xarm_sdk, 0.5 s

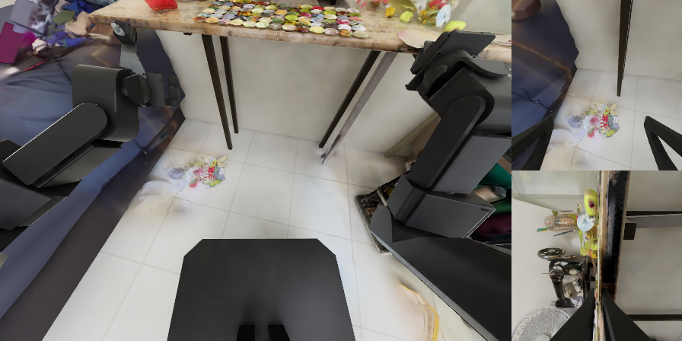R 636 -369 3, 98 -20 0, 0 0 -100, 8. L 611 280 -84, 84 11 -53, 4 -99 -14, 99. Base. Camera 221 23 157, 51 -1 -86, -1 -100 1
right.set_servo_cartesian([636.4, -368.9, 3.4, -90.0, -0.3, -101.3])
right.set_gripper_position(67)
left.set_servo_cartesian([610.6, 280.2, -83.9, -164.9, -56.5, -10.6])
left.set_gripper_position(845)
base.move(0.0, 0.0, 0.0)

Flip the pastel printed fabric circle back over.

right.set_servo_cartesian([636.2, -369.0, 2.4, -89.9, -0.2, -101.3])
right.set_gripper_position(121)
left.set_servo_cartesian([610.5, 280.0, -84.2, -165.0, -56.5, -10.6])
